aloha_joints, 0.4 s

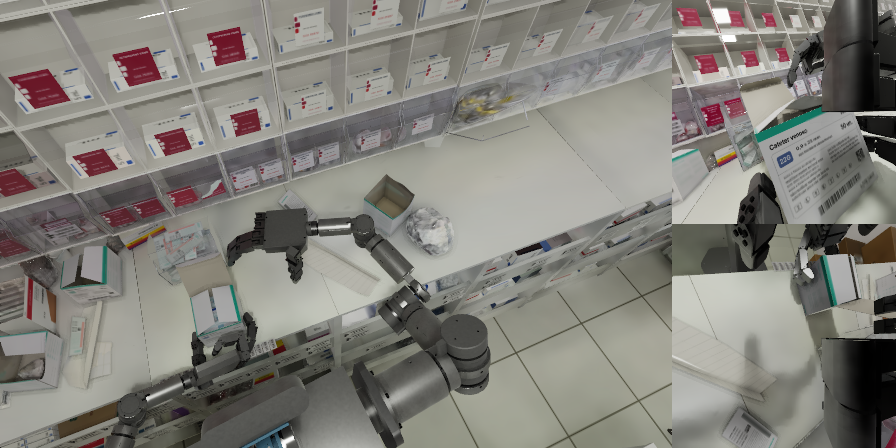R joints 152 -89 66 34 -77 53 -81, 500 -162 192, -11 9 -99, -93 -36 8, 162, tips -101 2 163, -210 -169 120, -192 -197 120, -51 -80 42, -35 -101 41. L joints -109 -71 -50 76 -101 -54 9, 436 85 81, 100 -4 4, -5 -93 36, 113, tips -104 19 158, -174 157 132, -142 170 142, -47 84 41, -29 104 40. Camera -79 -64 1305, 48 -24 -85, -45 -89 0
[-1.904, -1.244, -0.873, 1.332, -1.766, -0.936, 0.158, 0.67, -0.104, 0.019, 0.158, -0.174, 0.157, 0.132, -0.142, 0.170, 0.142, -0.047, 0.084, 0.041, -0.029, 0.104, 0.040, 2.654, -1.558, 1.147, 0.598, -1.348, 0.918, -1.418, 1.00, -0.101, 0.002, 0.163, -0.210, -0.169, 0.120, -0.192, -0.197, 0.120, -0.051, -0.080, 0.042, -0.035, -0.101, 0.041]

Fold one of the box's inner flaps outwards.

[-1.902, -1.244, -0.871, 1.331, -1.766, -0.938, 0.157, 0.62, -0.103, 0.019, 0.158, -0.174, 0.157, 0.132, -0.142, 0.170, 0.142, -0.047, 0.084, 0.041, -0.029, 0.104, 0.040, 2.586, -1.539, 1.126, 0.724, -1.386, 0.885, -1.349, 1.00, -0.101, 0.002, 0.163, -0.210, -0.169, 0.120, -0.192, -0.197, 0.120, -0.051, -0.080, 0.042, -0.035, -0.101, 0.040]
